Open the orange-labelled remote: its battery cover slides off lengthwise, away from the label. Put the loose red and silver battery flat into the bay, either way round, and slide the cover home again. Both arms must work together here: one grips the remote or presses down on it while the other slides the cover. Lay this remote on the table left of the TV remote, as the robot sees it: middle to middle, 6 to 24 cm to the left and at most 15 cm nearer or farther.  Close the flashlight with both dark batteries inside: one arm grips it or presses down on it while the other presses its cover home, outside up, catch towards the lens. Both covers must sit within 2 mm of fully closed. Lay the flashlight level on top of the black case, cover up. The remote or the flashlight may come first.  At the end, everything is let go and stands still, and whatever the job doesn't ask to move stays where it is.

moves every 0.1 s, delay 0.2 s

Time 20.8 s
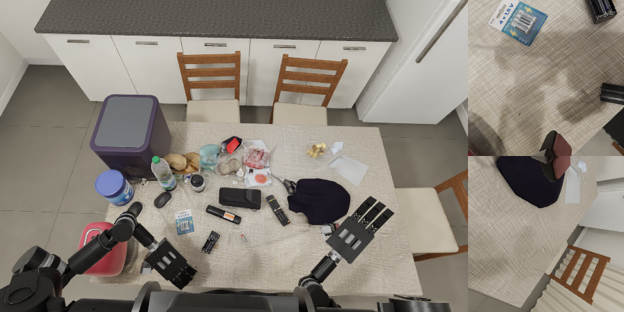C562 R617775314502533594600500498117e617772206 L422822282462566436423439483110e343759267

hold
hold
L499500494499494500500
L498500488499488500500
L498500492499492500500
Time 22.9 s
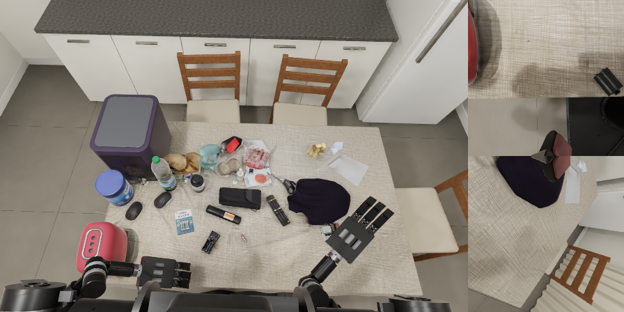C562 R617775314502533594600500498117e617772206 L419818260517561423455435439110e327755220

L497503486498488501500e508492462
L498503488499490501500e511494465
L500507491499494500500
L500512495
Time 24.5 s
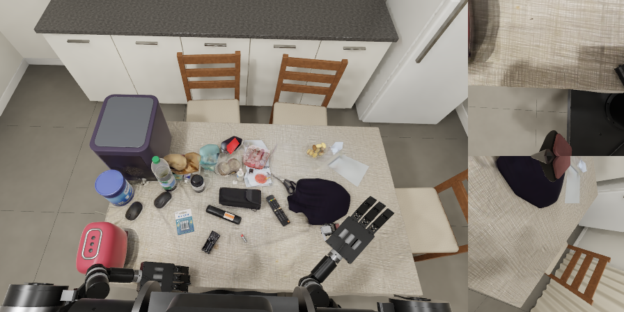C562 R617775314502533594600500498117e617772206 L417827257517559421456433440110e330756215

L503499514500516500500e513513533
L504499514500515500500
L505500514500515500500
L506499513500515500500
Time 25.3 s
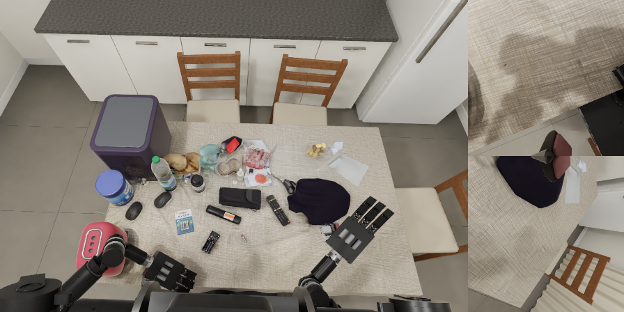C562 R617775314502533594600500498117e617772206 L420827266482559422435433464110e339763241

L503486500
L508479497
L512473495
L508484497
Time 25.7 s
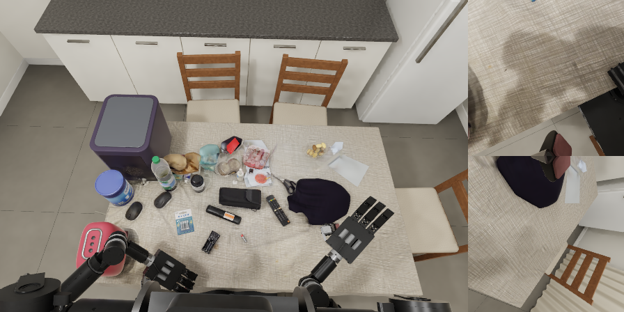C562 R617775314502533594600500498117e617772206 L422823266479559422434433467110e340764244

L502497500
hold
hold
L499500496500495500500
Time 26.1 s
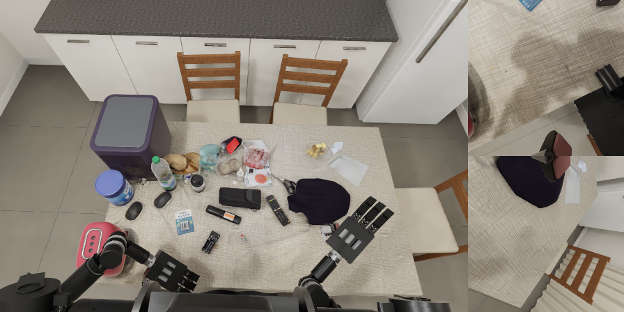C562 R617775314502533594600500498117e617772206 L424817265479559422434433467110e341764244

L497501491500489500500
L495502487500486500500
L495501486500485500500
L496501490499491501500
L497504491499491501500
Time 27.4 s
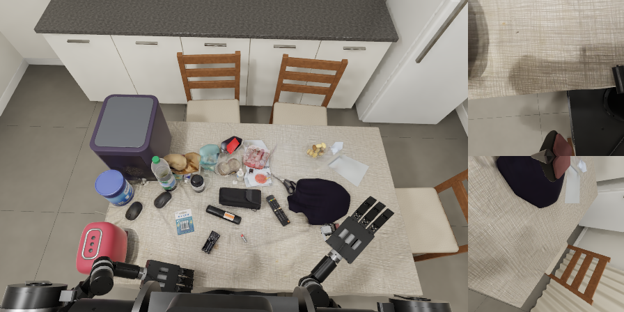C562 R617775314502533594600500498117e617772206 L421824257509559420450433445110e335760219

L500506500e507503495
L500503499500501500500
L499501499500503500500
L500499500500503500500
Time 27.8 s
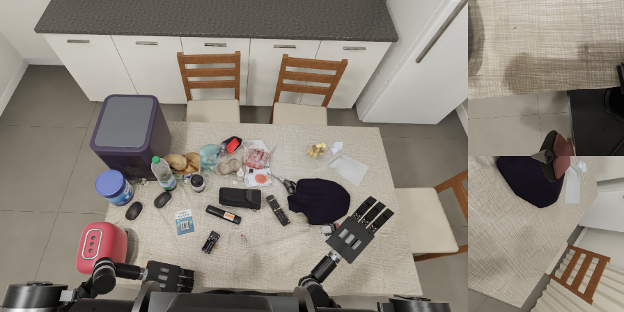C562 R617775314502533594600500498117e617772206 L421827257508559420450433445110e337761217

L501492500
L503485499
L508479500
L513475500
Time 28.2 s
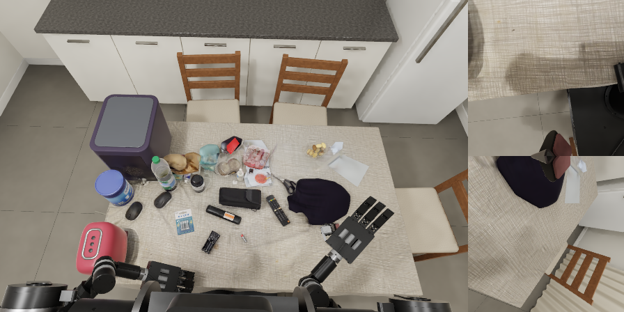C562 R617775314502533594600500498117e617772206 L421825256506559419449433447110e337761218

L509486500e510505499
L502497501e506502496
hold
hold
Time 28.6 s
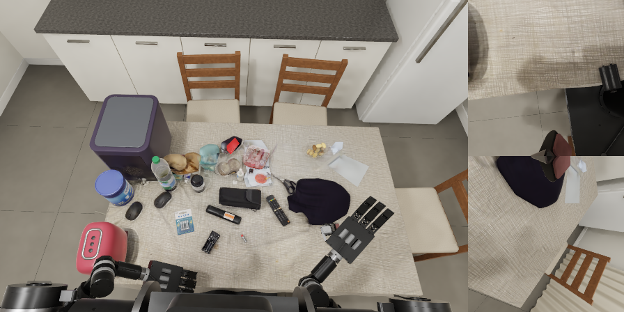C562 R617775314502533594600500498117e617772206 L425817256506559420449433447110e339762219

hold
L501500500500500499460
L501501500500501499460
L502503500502503498489
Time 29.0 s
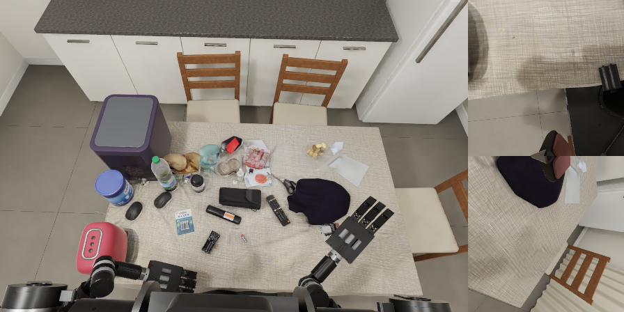C562 R617775314502533594600500498117e617772206 L425817256506559420449433447110e340762219

L505504501505504496484
L508506500506506495500e504500493
L510508500507509494500e505501494
L507504500504505496500
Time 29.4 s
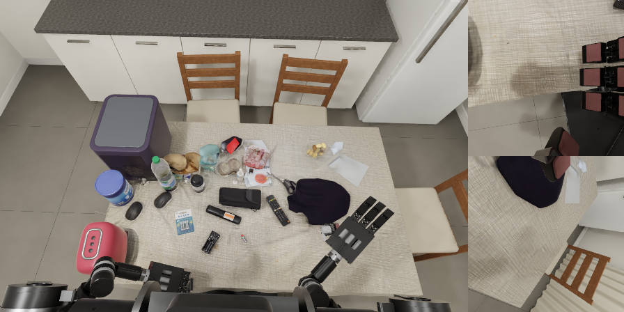C562 R617775314502533594600500498117e617772206 L426819256504563423443438446055e339762218

L507504500504505495500
L510508501508508493500
L507506500505506495500
L507506499505507495500
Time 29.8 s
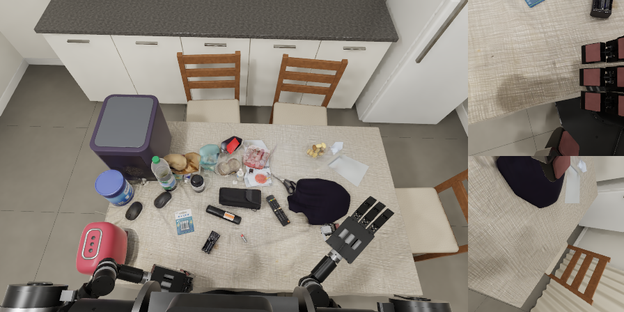C562 R617775314502533594600500498117e617772206 L430821257502570429432449448055e340762217

L510508502508508493500e503501498
L508506500505506495500e504501497
L508506500505506495500
L510507502508508493500
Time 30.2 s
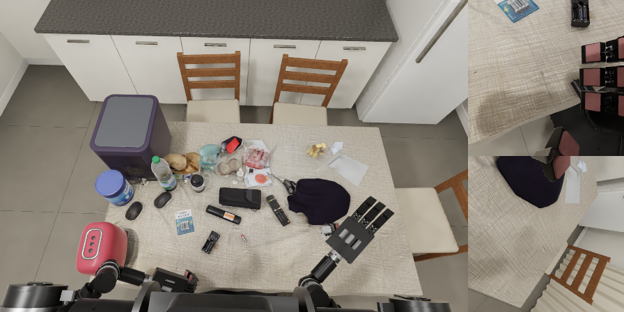C562 R617775314502533594600500498117e617772206 L434824257501577436422461451055e340762216

L508506500505506495500
L508506500505507495500
L510507502508509493500
L507506501506506494500
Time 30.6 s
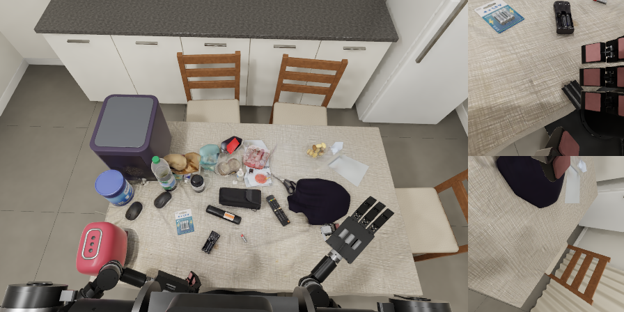C562 R617775314502533594600500498117e617772206 L437827257501583444414472457055e340763217

L507506500505505495500
L508506501506506495500
L508505501505506495500
L505504501503504497500
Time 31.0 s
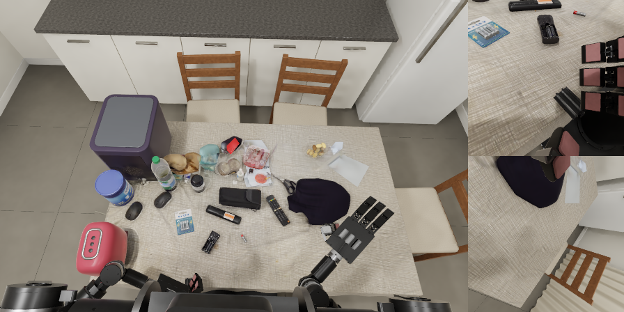C562 R617775314502533594600500498117e617772206 L441830258504588452408485465055e341763219

L505504501503504497500
L506504501504505496500
L505504501504504496500
L505503501504504496500
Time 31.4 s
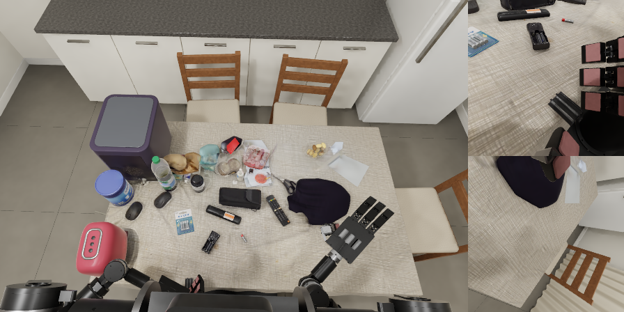C562 R617775314502533594600500498117e617772206 L444832258505590457405492471055e342764221

L505503501503503497500
L505503501503503497500
L504502501503503497500
L503502501502502498500
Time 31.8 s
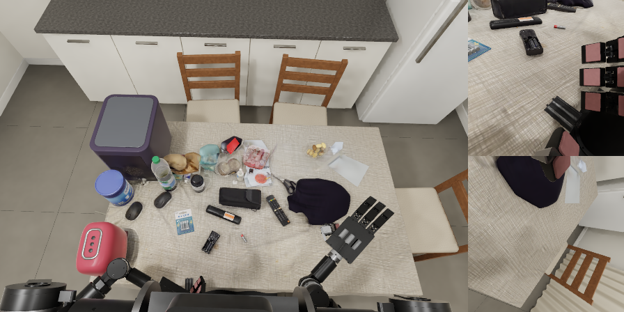C562 R617775314502533594600500498117e617772206 L446833258508592462403498477055e343765223

L503502501502502498500
L503502501502502498500
L503502501502502498500
L503501501502502498500
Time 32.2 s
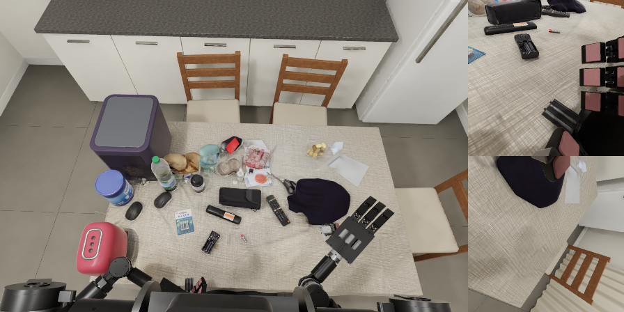C562 R617775314502533594600500498117e617772206 L447834258509593465402502481055e344766224

L502501501501502498500
L502501501
L502501501501500499500
L502501500502501499500
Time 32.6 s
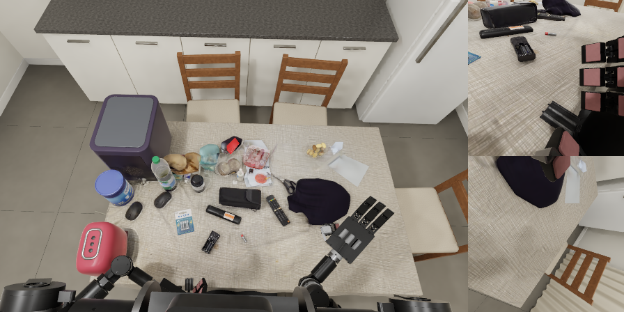C562 R617775314502533594600500498117e617772206 L448835258510594467401505484055e345766225

L502501500501502499500
L502501501501501498500
L502501501502501498500
L502501500
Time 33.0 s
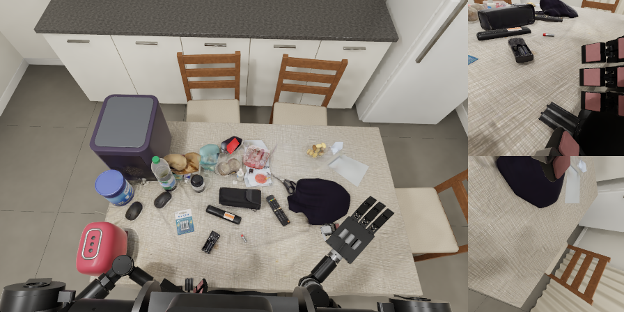C562 R617775314502533594600500498117e617772206 L449836258511594468401507486055e345766226

L502501501501501498500
L502501501502502498500
L502501501
hold
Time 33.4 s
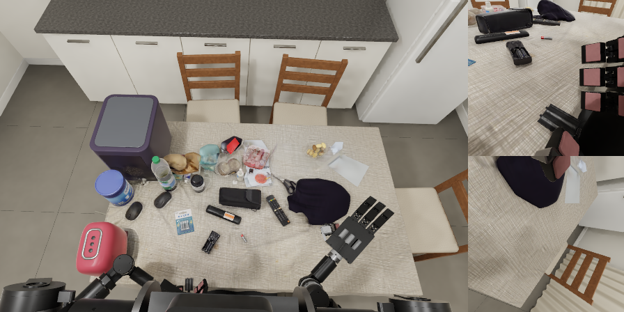C562 R617775314502533594600500498117e617772206 L449836258512595470401509488055e346767226

hold
hold
hold
L501502500
L500504500
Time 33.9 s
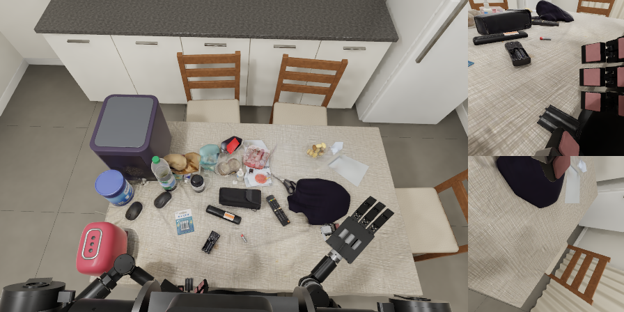C562 R617775314502533594600500498117e617772206 L450836259512595471401510489055e346767227

L500504500
L500504500
L500504500
L501503500
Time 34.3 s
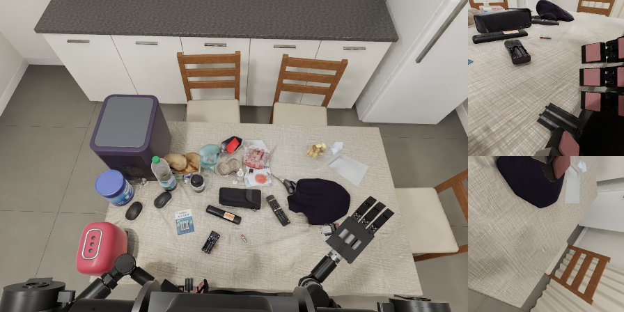C562 R617775314502533594600500498117e617772206 L450838259513595471401510489055e346767227

L501503500
L500502501
L500502501
L500502500
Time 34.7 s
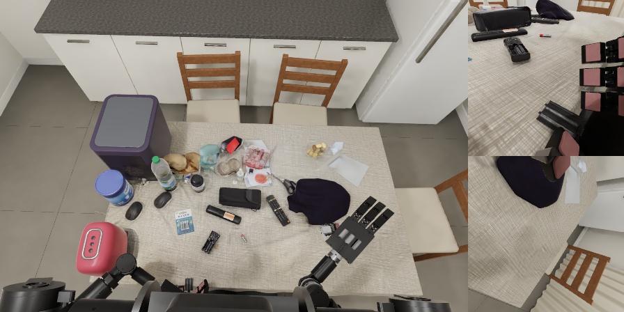C562 R617775314502533594600500498117e617772206 L450839259513595471401510489055e347767227

L500502500
L500502500
L500502500
L501503500
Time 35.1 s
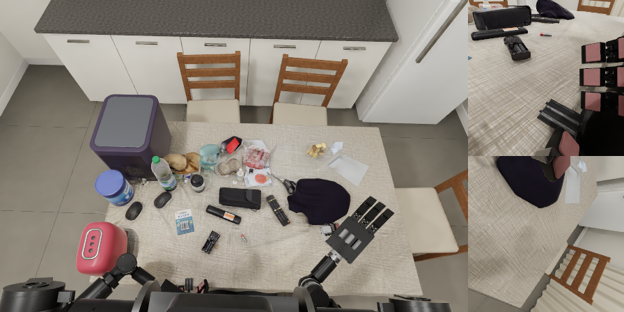C562 R617775314502533594600500498117e617772206 L450840259513595471401510489055e347768227

L501502500e497499505
L500501500e496499505
L499502500
L500503500
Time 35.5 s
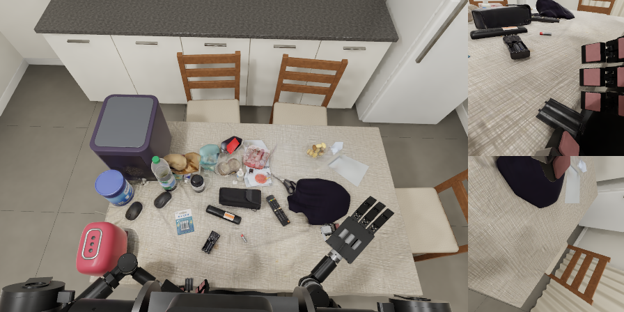C562 R617775314502533594600500498117e617772206 L450841259513595471401510489055e347768228

L501502500
L501502500
hold
hold
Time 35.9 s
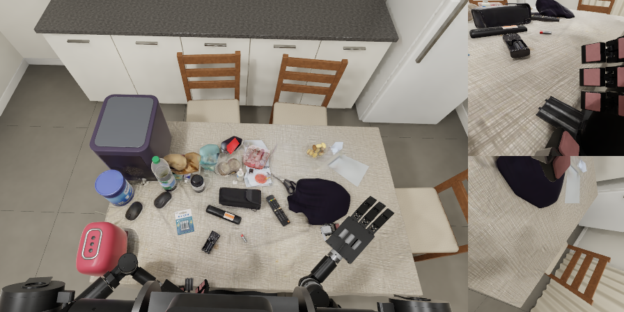C562 R617775314502533594600500498117e617772206 L450842259513595471401510489055e347768229

hold
hold
L500500501500501499468
L500500500500501499468
hold
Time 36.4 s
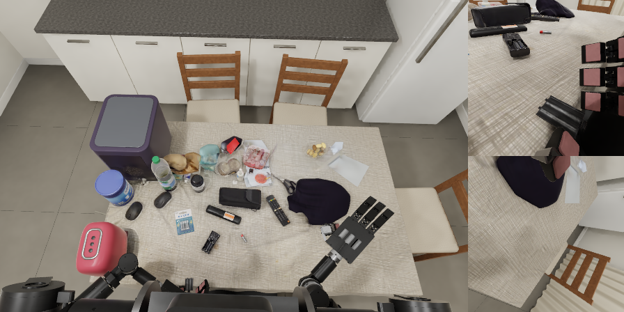C562 R617775314502533594600500498117e617772206 L450843259513595471401510489040e347768229

hold
hold
hold
hold
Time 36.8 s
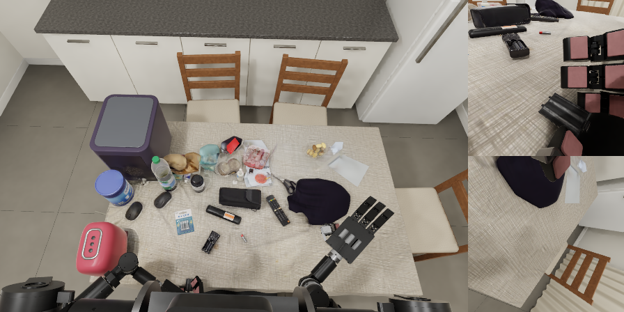C562 R617775314502533594600500498117e618772206 L450843259513595471401510489023e347768229

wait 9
R496501500499498497460 L500494502
R492501501498496494460 L501488504
R492501501498496495484 L501489505
R493502500499497495482 L501490505
R493502500499497494500 L502489506499499500500
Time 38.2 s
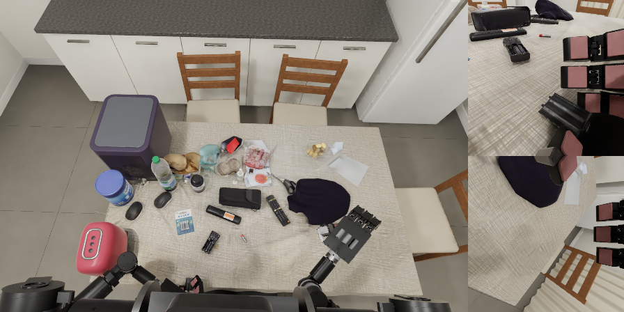C562 R615776314501535594600494502067e618772206 L450839259513595470401510490023e347767230

R492501501498496494500 L502488507
R492501501498496495500 L502488507498499500500
R493501500499496495500 L502489506
R493501500499496495500 L504490507498500500500
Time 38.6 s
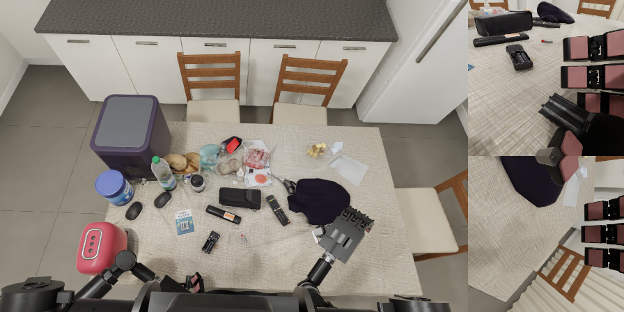C562 R611776315498537593599486507059e619772205 L451834262513594469401510488023e346767231

R492502500498497495500 L504490508496499500500
R492502501498497494500 L505489509496498500500
R492501501498496494500 L505490508496499500500
R492501500498496495500 L505490508496499499500
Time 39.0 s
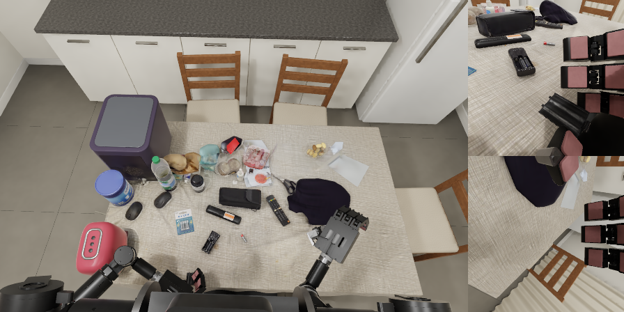C562 R608777315497540592597478513059e620772205 L453830265513592464401509486023e347768234

R495501500499497496500 L504492507497499499500
R494501500499497496500 L504493507496499500500
R492501501498496494500e500499496 L506492509494498500500
R491502501498496494500 L507492510493498500500
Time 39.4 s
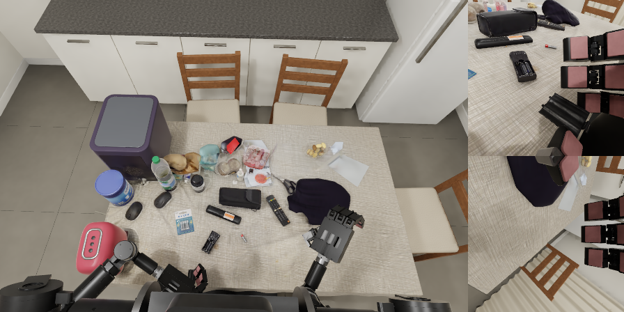C562 R605777315495543590594472518059e622772205 L455826267514590460402509485023e348768237

R492502500498496494500 L507492509493498500500
R492501500499496494500 L506493508494498499500
R492502500499497495500 L506493508494498499500e502500513
R492502501498496494500 L506492510493498500500e502499514
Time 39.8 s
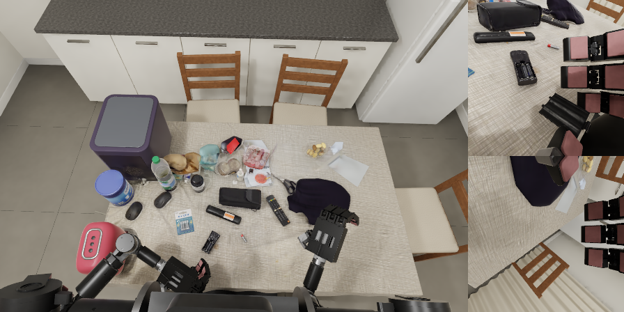C562 R601778316493546588589464526059e622771204 L458823271515585449402506480023e352769242

R491501501498495494500 L506492510493498500500
R491501500498496494500 L507491510493497500500
R493501500498497494500 L506493508494498500500
R493502501498496494500 L506493508494498500500
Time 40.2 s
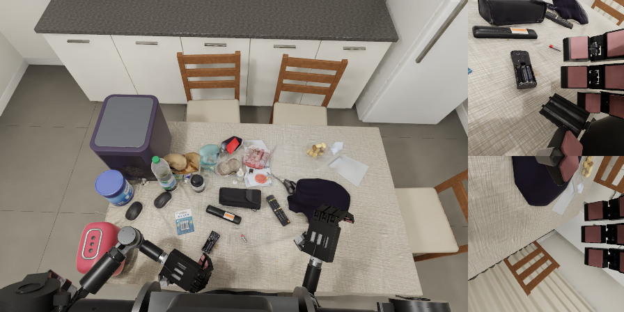C562 R597778316492550586584457533059e624771203 L461819275517579441403503476023e354769247

R491502501498496494500 L506492509493498500500
R491501500499496494500 L507492510493498499500
R491501500499496494500 L507492510492498499500
R493502501498496495500e499498493 L506493508494498500500
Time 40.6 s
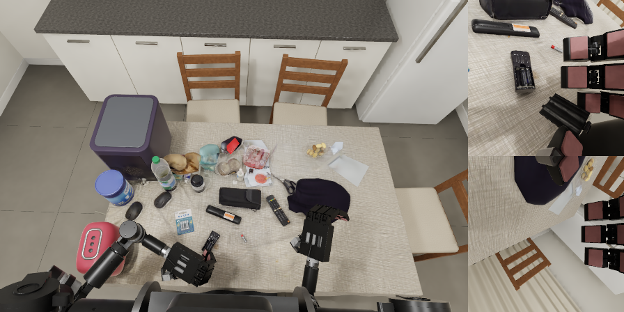C562 R594779317492553584578451538059e625771203 L463817278518573434404500474023e357769250

R493502501498496495500e498498492 L506493508494498500500
R493502500498497494500 L506492509493498500500
R491501500498496494500 L507492510493498500500
R491501500498495494500 L507492509493498499500
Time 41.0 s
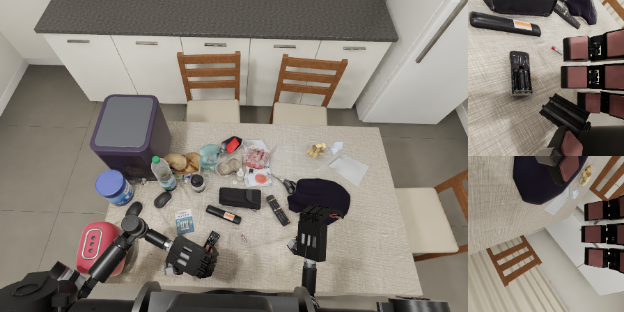C562 R590780317492556582570445545059e625770201 L466813282521564426405497470023e360769255

R493502500499496495500 L506492508494498499500
R492502501499497495500 L506493508494498500500
R491501501498496493500 L506493509493498500500
R491501500498495493500e500498494 L507492510492497500500
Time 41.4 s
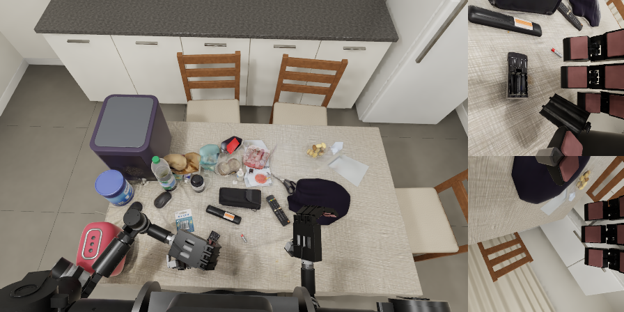C562 R586780317492559580562440551060e626770201 L469810285523556420406493468023e364769258

R492502500498496494500e499498493 L507492510492497500500
R494502500498497495500 L505493507494498500500
R492501501498496495500 L506494508494498500500
R490502501498495493500 L507494510492498499500
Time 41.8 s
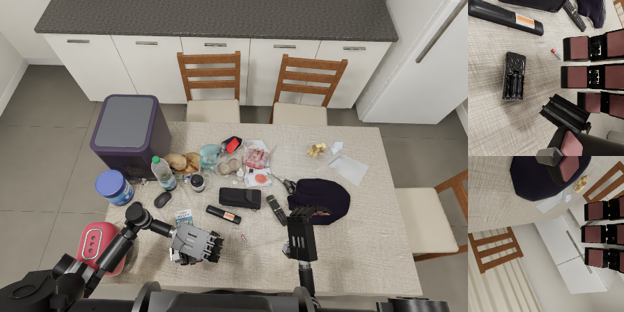C562 R582781318493563577552436557059e627769199 L472806289526546415407489465023e367769262

R490502501498495492500 L508494510491498499500
R491502501498496493500 L507494509492497500500
R489502501497495493500 L507495509491497500500
R487502501497494492500 L508496510489497500500
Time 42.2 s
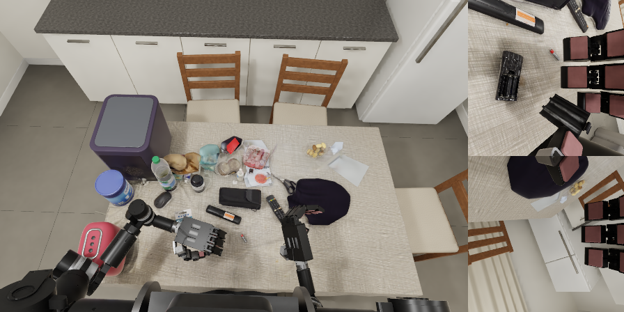C562 R578782318494566575540433563060e627769198 L475804293529535411408484464023e371768265

R488502500497494492500 L508496511489497500500
R493501500498496494500 L505498507494498499500
R493502501498497495500 L506498506493498499500
R488502501498495492500 L507497509489497500500
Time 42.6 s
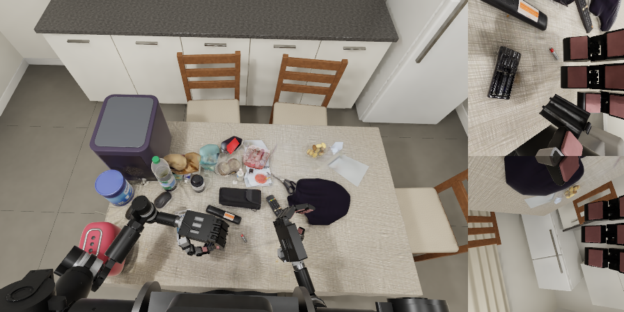C562 R573782319497570571526432569059e626768196 L478802297533521408410478463023e375767268

R487502501497494491500 L508497510490496500500
R493502500498496495500 L505498506494498500500
R494502500498497496500 L505498506493498500500
R488502501497494491500e442485457 L507498509490497500500
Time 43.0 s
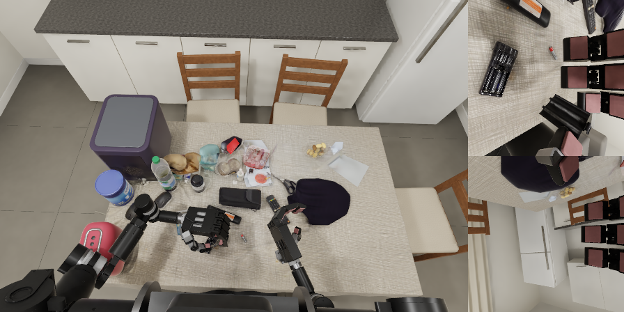C562 R568783320500573568513433573059e619767190 L481801300537509407412473462023e378767270

R489504500496495492500e404473447 L508497510489497500500
R495507498496498493500 L506498507493498500500
R496506499496498497500 L505498506493498499500
R488502501498494491500 L507497509490497499500
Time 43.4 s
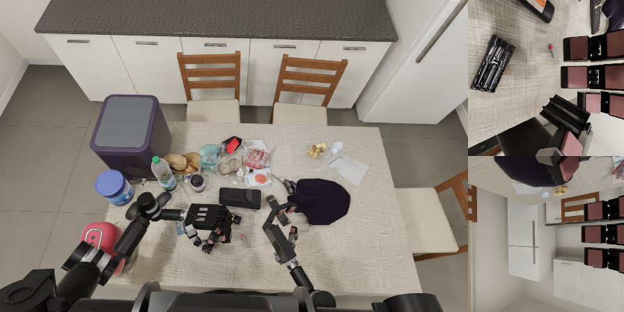C562 R563783320503575567498433575059e599761179 L484800303540497409413467463023e381766272

R488502501498495491500 L508497510490497500500
R493501500498497495500 L505498506493498500500
R493501500499496496500 L505499506493498500500
R488502499500493494500 L507498509490497500500
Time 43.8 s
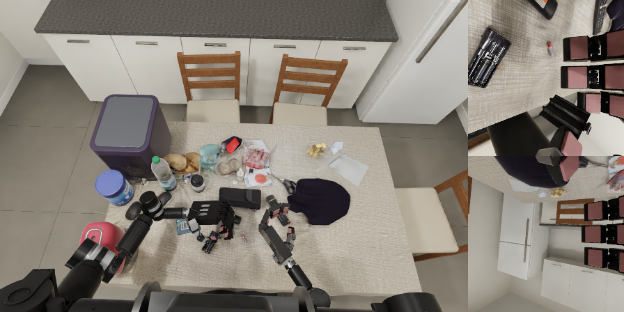C562 R559785320507578563487438578059e584757177 L487799306544484412415462465023e385765275

R487503499500492494500 L508497510489496500500
R492502500500495496500 L505498506493498500500
R493502499502495498500 L505498506494498499500
R489503497503492498500e530512506 L507497509491497500500
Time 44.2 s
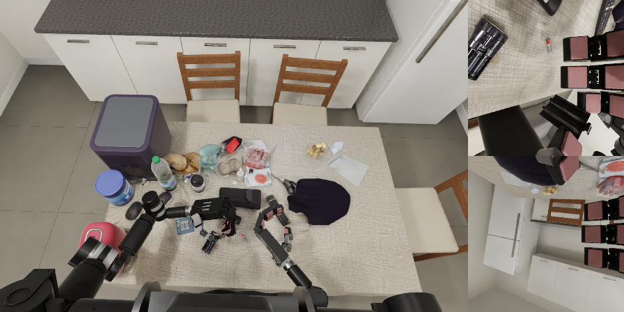C562 R554786320507578563475441576059e584757178 L490798310548472417416457467023e388764276

R488504496503491498500 L508497509490497500500
R491503497502493498500 L506499506493498500500
R492504497503493499500 L505499506493498500500
R489504496504491500500 L506498507491497499500
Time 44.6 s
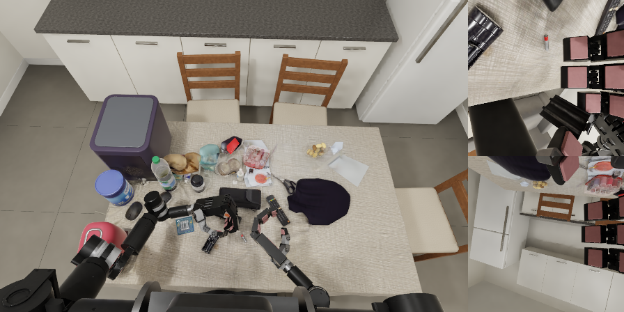C562 R549787319502575566465439571059e595761180 L493797313551461423418452469023e391763277

R489505496504490500500 L507497508491497499500
R492504497503492500500 L505498506493498500500
R493505496503493500500 L504499505495499500500
R490504496504491500500 L504499505495499500500
